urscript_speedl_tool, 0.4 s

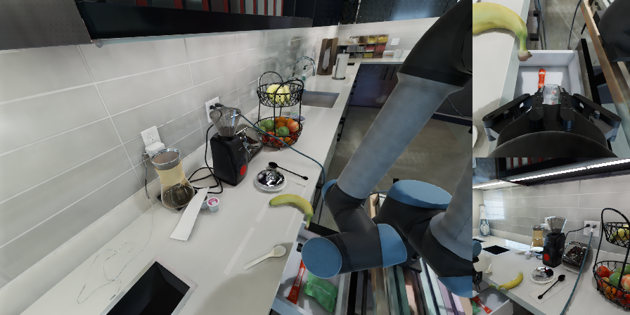R 232 635 345, 30 84 46, 85 -2 -53, 29. Camera 607, -4 55 84, 100 7 0

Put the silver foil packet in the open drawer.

speedl(in_tool([-0.003, -0.008, 0.150, 0.01, 0.08, 0.01]), a=5)
rq_move(208)
